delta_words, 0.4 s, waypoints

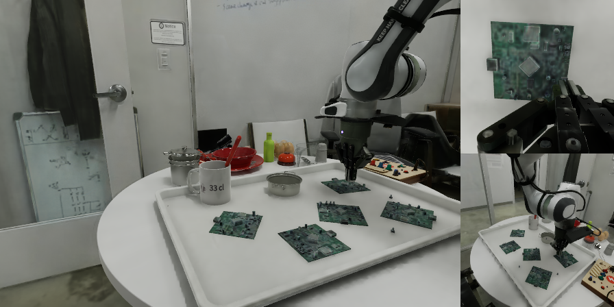R 326 255 703, 1 100 2, 27 2 -96, 1. Camera 305, 0 25 97, 100 2 0

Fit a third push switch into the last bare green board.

R right 16 down 2 tipnear 1 cw 2 close 1
